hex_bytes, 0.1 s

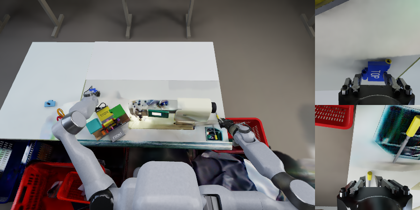R 425 1144 438, -13 73 67, -98 0 -19, 22. L -528 1155 678, -28 70 65, -96 -13 -26, 49. Camera 1171, -2 90 44, 100 2 0

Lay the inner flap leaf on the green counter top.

800800800800800800BFD8008008008057FF7F7EB0
